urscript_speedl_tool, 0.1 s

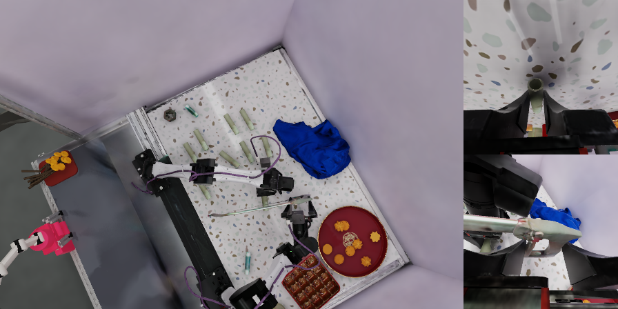R 272 1270 23, -2 10 100, 93 -37 5, 71. L 145 1411 54, -2 100 -1, 99 2 13, 25. Camera 1434, 0 99 16, 100 0 0

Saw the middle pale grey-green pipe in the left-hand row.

speedl(in_tool([-0.005, -0.001, 0.003, 0.00, 0.00, 0.00]), a=5) # right
rq_move(168) # right
speedl(in_tool([-0.002, 0.003, 0.004, -0.03, -0.01, -0.01]), a=5) # left
rq_move(255) # left
